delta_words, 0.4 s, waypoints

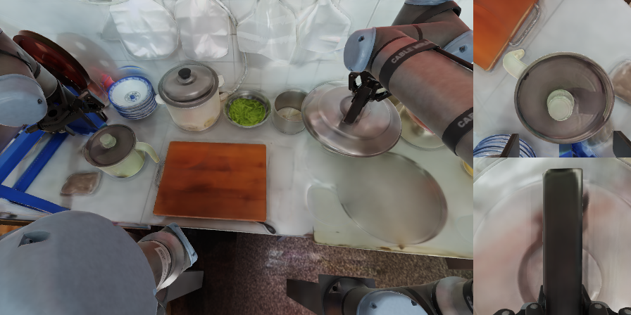R 384 552 490, 0 100 0, 82 0 -57, 33. L -451 507 377, -4 99 12, -81 4 -58, 88. Camera 766, -3 89 46, 100 3 0

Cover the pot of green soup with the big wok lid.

R right 1 down 7 near 1 tipaway 0 close 26 L right 0 tipaway 0
